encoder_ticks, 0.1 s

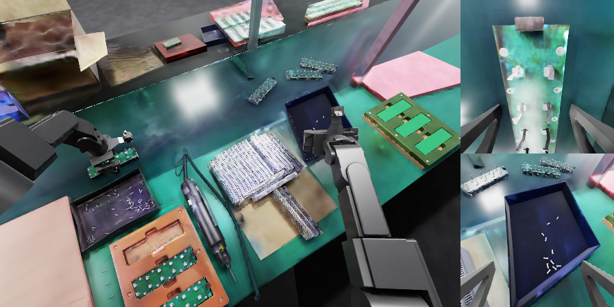R joints -5 8 -1 -85 0 0 35, 598 -277 129, 81 -11 -57, -3 -99 14, 99. L joints 44 -34 -55 26 8 -57 -25, 551 431 14, -1 -2 -100, -86 -50 1, 76. Torso joints 0. Base. Camera 219 23 660, 50 -1 -87, 0 -100 1
1994,2137,2036,1079,2052,2045,2450,99,2550,1663,1427,2340,2143,1403,1758,76,0,0,0,2048

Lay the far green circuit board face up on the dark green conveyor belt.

1994,2137,2036,1079,2052,2045,2450,99,2552,1664,1427,2337,2143,1403,1758,78,0,0,0,2048
